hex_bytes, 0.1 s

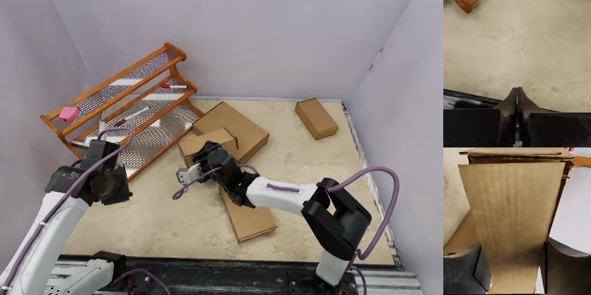R -41 710 472, -53 41 75, -19 -91 36, 50. L -282 692 297, -6 91 42, 96 -6 26, 0. Camera 856, 0 83 56, 100 0 0

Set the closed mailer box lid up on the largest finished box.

76681183080581B7EE7CE800800800800800800FFF
